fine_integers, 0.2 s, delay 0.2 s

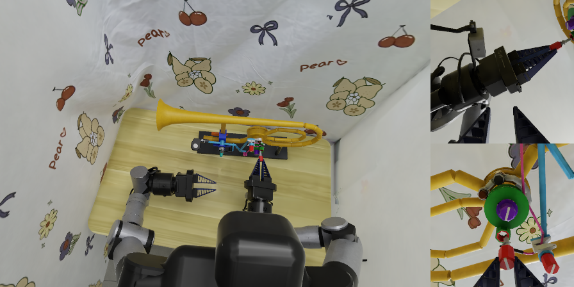R 449 -101 207, 100 0 -2, 0 96 29, 15. L 350 70 167, 5 -100 0, 89 4 45, 24. Camera 20 56 1292, 41 2 -91, 7 -100 1
44932,-10051,20656,2275,15745,2280,1509,35039,7015,16705,13669,8905,-8279,2445

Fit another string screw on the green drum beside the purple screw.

45382,-10324,20541,2349,15775,2226,0,35034,7013,16696,13672,8918,-8283,2468
